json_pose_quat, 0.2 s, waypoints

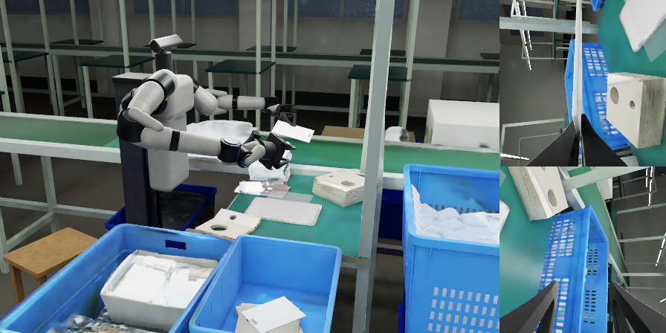R 492 -104 272, 50 81 -30, 36 12 93, 43. L 377 328 243, 61 -75 -26, -23 14 -96, 1. Camera 934 -1643 812, -33 88 -34, 94 35 0
{"right": {"position": [0.492, -0.104, 0.272], "rotation": [0.091, 0.312, 0.744, 0.584], "gripper": 0.043}, "left": {"position": [0.377, 0.328, 0.243], "rotation": [0.177, -0.297, 0.735, -0.584], "gripper": 0.001}}

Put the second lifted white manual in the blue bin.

{"right": {"position": [0.492, -0.097, 0.274], "rotation": [0.072, 0.312, 0.735, 0.598], "gripper": 0.045}, "left": {"position": [0.422, 0.279, 0.261], "rotation": [0.175, -0.281, 0.740, -0.586], "gripper": 0.000}}
